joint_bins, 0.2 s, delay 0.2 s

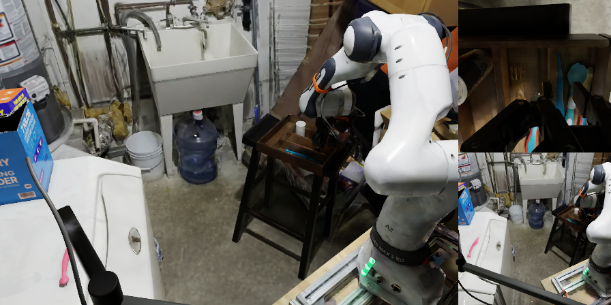R joints -33 48 -1 -107 -1 157 -49, 517 -352 -140, 2 -3 -100, -29 96 -4, 26. Camera -196 648 756, 63 -47 -62, -60 -80 0

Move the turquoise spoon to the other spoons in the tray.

127 130 131 128 131 130 129 79
